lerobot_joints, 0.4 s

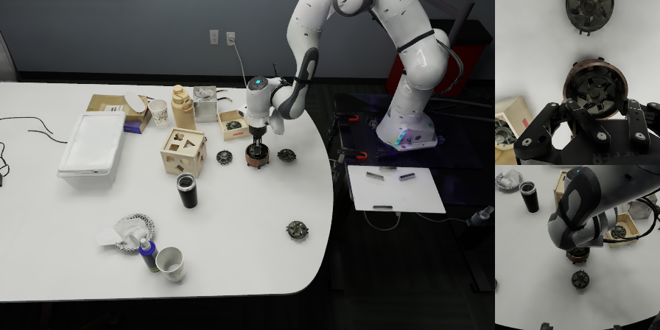R joints -22 46 17 -120 -42 159 28, 533 6 68, -1 0 -100, -2 100 0, 59. Camera 533 977 1140, 3 -64 -77, -100 -4 0
{"j1.pos": -22.4, "j2.pos": 46.2, "j3.pos": 17.4, "j4.pos": -119.9, "j5.pos": -42.1, "j6.pos": 159.5, "j7.pos": 28.0, "grip.pos": 67}

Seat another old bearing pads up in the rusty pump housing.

{"j1.pos": -21.4, "j2.pos": 47.2, "j3.pos": 16.4, "j4.pos": -119.2, "j5.pos": -42.8, "j6.pos": 160.3, "j7.pos": 29.4, "grip.pos": 21}
